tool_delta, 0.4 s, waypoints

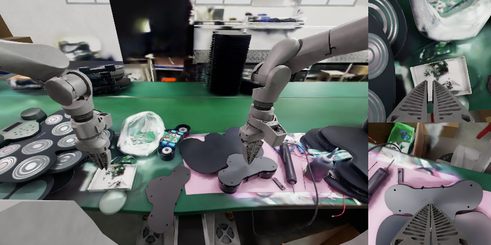R 262 475 394, 4 100 -8, -96 1 -30, 0. L -315 492 377, -5 100 1, 98 5 -17, 12. Base. Camera 558, 0 59 81, 100 -1 0

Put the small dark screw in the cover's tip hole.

R502506502500501495500 L498494507501500495501
